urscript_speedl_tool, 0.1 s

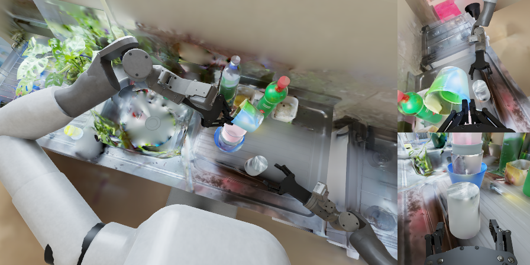R 273 730 74, -77 18 62, 63 0 78, 72. L 83 461 180, 84 44 -32, -46 25 -85, 2. Camera 923, 0 95 31, 100 0 0

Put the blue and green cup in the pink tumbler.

speedl(in_tool([0.000, 0.000, 0.000, 0.00, 0.00, 0.00]), a=5) # right
rq_move(1) # right
speedl(in_tool([0.028, 0.027, 0.120, -0.63, -0.74, 1.41]), a=5) # left
rq_move(255) # left
